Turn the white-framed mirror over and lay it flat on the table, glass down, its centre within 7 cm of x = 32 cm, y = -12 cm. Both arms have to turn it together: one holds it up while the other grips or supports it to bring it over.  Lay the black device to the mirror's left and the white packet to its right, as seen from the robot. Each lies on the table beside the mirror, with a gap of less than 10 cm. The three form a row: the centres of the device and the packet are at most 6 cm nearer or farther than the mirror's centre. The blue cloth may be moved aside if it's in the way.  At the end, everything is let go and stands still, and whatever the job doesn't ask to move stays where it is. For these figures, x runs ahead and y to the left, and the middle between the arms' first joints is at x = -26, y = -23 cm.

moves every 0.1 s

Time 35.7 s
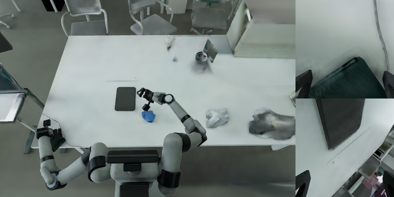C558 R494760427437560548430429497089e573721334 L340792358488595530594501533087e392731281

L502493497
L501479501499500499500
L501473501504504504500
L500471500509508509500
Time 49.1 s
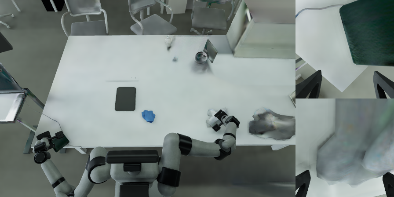C558 R649790395525585546431482570089e595707313 L342776345474587542540549423071e417748260

L511496470518503507526e548518481
L510504473518503506510e546519493
L507506476519502506500
L504506477518502507500
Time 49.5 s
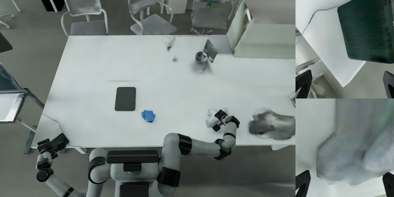C558 R649790395525585546431482570089e595707313 L346776336469570564530571437088e433754256

L503507475517502507500e529509502
L504510475517501506500e528512510
L505510479518501506500
L508507487517502507500
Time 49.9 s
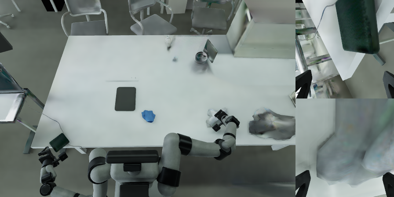C558 R649790395525585546431482570089e595707313 L347779327464550579521587455088e442756257

L509509489515502506500e513508515
L512513492514503505500e512509520
L510512495515502505500
L510509496514502505500
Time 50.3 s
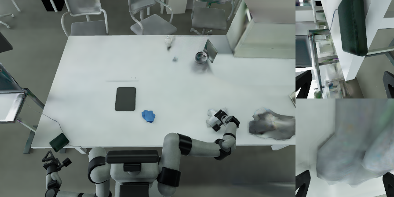C558 R649790395525585546431482570089e595707313 L350784324463530588512595472088e445759262

L511510498512502505500
L510509498511502504500e502503509
L509508497510501503500e501503509
L506504499506501502500
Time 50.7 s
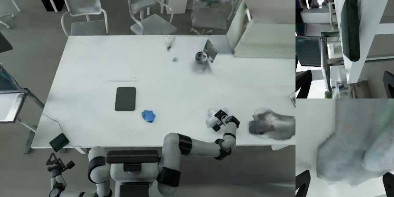C558 R649790395525585546431482570089e595707313 L354788323463516592505599485088e445760264

L503501500
hold
hold
L502499499
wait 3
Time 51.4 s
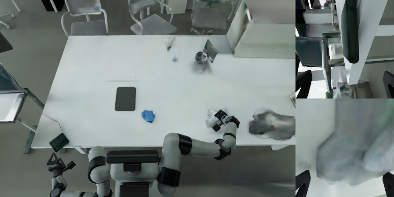C558 R649790395525585546431482570089e595707313 L354788323463515592505599486088e445760265

L497502512500501500490
R500500499 L493505525500501500490
L491506533501502500483
R500499499 L490503532501502500489
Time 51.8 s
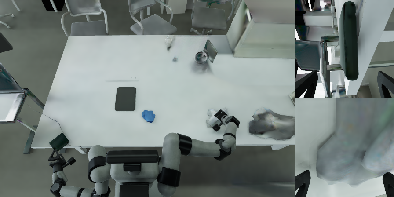C558 R649790395525585546431483570089e595707313 L352790332466515593505599486071e442760268

L492503522500501500491
R501499499 L494502516
R502499499 L497502508499499500480
R502499499 L498502504499499500481
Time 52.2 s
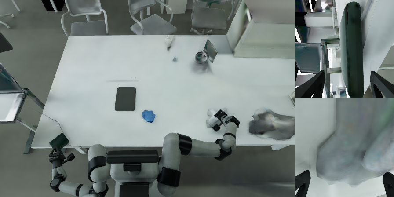C558 R649790395525586546431483570089e595706313 L350791337466514593505599487051e439760271

R502499499 L499502501499500500460
R502499499 L499501501499500500460
R502499499 L500501501500500500467
R502499499 L500502501499500500481
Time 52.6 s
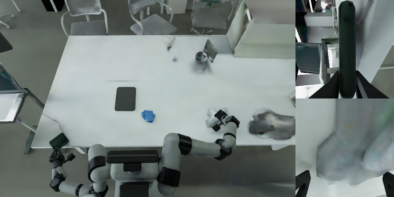C558 R649790395525586546431483570089e595706313 L350791337466514593505599487019e439760271

R502499499 L500501501499500500481
L500502501499500500481
L500502500
hold
L500502500
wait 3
L500499500
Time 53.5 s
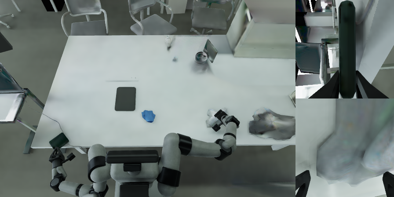C558 R649790395525586546431483570089e595706313 L350790337466514593505599487019e439760271

L500495501
L500482503499503500490
L500469504500505500490e497497492
L501461505501506500490e495497491
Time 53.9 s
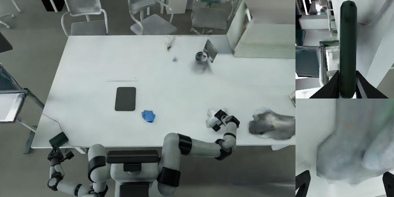C558 R649790395525586546431483570089e595706313 L350786339469520593506598481019e438760270

L501456506502506501490
L500468503503504502490
L501481502504502502490
L501489500504501501490
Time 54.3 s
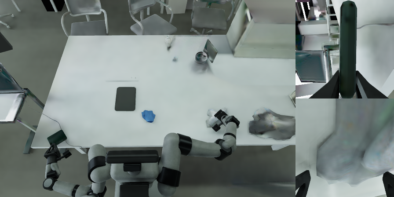C558 R649790395525586546431483570089e595706313 L349779340473521594504598479019e437759269

L501489500504501501490
L501489500504501501490
L502490501504501500490
L501490500504500500490
L500494499
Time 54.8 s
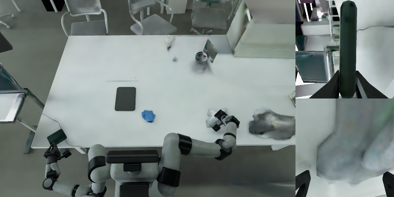C558 R649790395525586546431483570089e595706313 L350777340473519595504598482019e437759269

L499496499
hold
hold
hold
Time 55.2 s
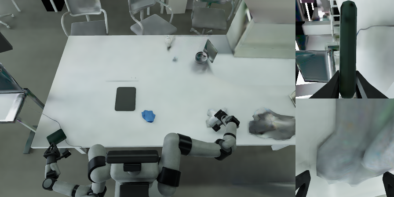C558 R649790395525586546431483570089e595706313 L350776340473518595504598482019e437759269

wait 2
R491502505 L514501520498503500490
R482504509 L527501540497507500490
R467504515497498504500 L535503552496509500490
R455504519495496507500 L533501553496508500490
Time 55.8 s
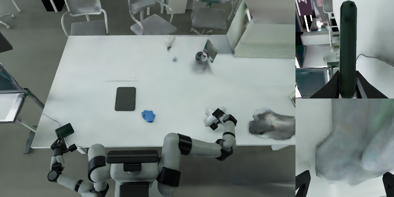C558 R644790397526587543431485571089e595705313 L361776355483521596502598479019e440761273

R445505523493495510500 L530500549495506500490e504504510
R439506527494495511500 L531501550495507500490e501503509
R439505527494496511500 L533502549496508501490
R439505525493495510500 L530501548495507501490
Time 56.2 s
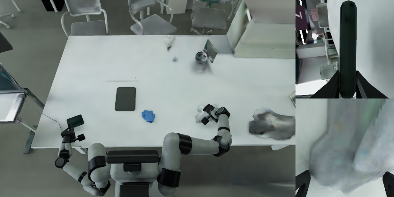C558 R625790406515593534430486570089e592706318 L373777374494527596500596473019e441762278

R439505525493495511500 L531499551496507500490
R439504526493495511500 L532498552496507500490
R439504525494496511500 L531499551496507501490e491499519
R435504527495495511500 L530498551496507501490e487498519
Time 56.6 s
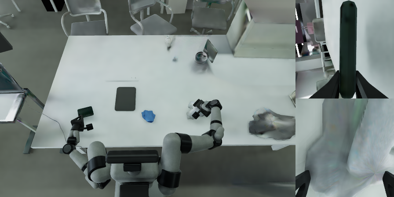C558 R606790414505597525429486569089e586708327 L387778394505532595498595468019e439763286

R435504526496495510500 L531498550495508502490
R436503524496496508500 L529499550495507501490
R435503522498497507500 L530500551496507501490
R437503520500497505500 L530500550496507501490
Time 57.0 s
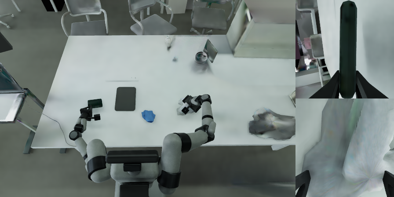C558 R586791421499598519427486567090e580711334 L400778414515537592494593464019e435761297

R440503517502498502500 L524500544496506501490e484490528
R438503516503498501500 L521501539497505501490e484489525
R439503514503498500500 L513506527497503502490
R443502514504499500500 L508508519498502501490
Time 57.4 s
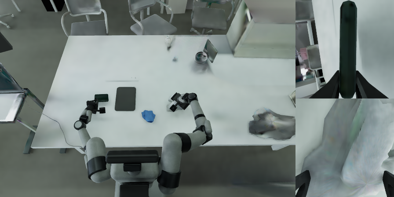C558 R565791427501597523426485566090e577714334 L408780427522541589491591460019e431758305

R442502513504499500500 L503511510
R440502513504498500500 L500513505
R440502513504498499500 L499512503
R441502514504498499500 L499511502
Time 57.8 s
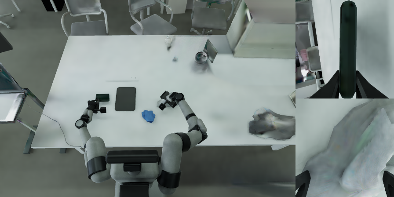C558 R545791431505596528425485565090e572718337 L409783429523540589492592461019e430757308

R443502513503498500500 L499510501498500502507
R443500513504498500500 L499509500497500502500
R455500510503499500500 L499508500497500502516
R464500508 L499508500496499502516
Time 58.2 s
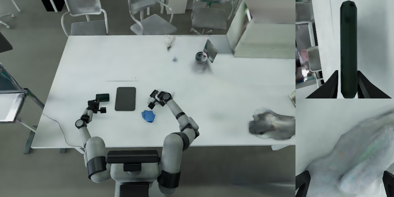C558 R526791435506595532424484563090e564721341 L408783429523540589492592461027e430756308

R477500507501500500500 L500507500493500503529
R483500505 L500506501491500504520
R490496502 L501500503489500504526
R497493501 L502497505487500504517
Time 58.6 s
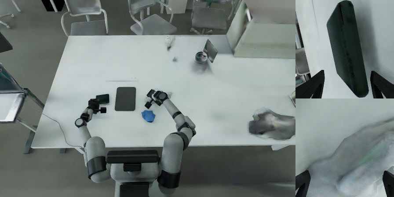C558 R521791436507595532423485562090e561722342 L408787428520555581487584447061e429756309

R502483498 L502497506486500504524e494494508
R504473495501499501500 L503497506486500504516e492493509
R496461490499495499500e518478499 L501498500488500504518
R484455484495491497500e513473503 L497500493490500503511
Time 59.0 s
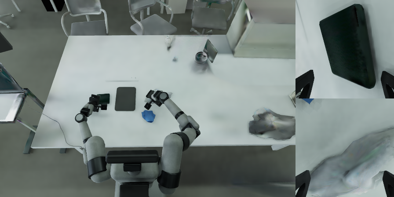C558 R519784428506596526420489559090e565718341 L409787429518569570483573433085e428754311

R473448483495488497500 L495501484494500502506
R469445484496486498500 L493500477
R470448482495486498500 L491492471
R472452480494487497500e497461512 L493488469
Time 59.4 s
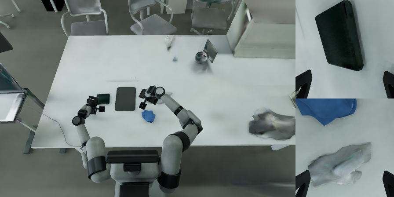C558 R507767418506598517410498544090e566710344 L406783421517571569484571431088e427756306

R482466491497492498500e497463510 L494468472
R494478504 L494456473e490502479
R503489509503502501500 L494450473e486499480
R502493506e501484501 L492452473
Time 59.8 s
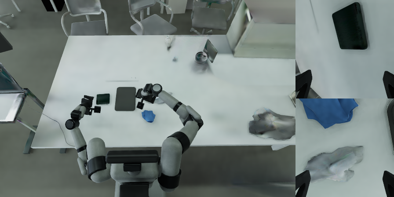C558 R503761416507599515408501539090e565702346 L404763411517570569482571432088e425757299

R502494506e501484501 L494476482
R501491507 L499496494
R501489509503501502500 L502506498
R501494505 L501506498
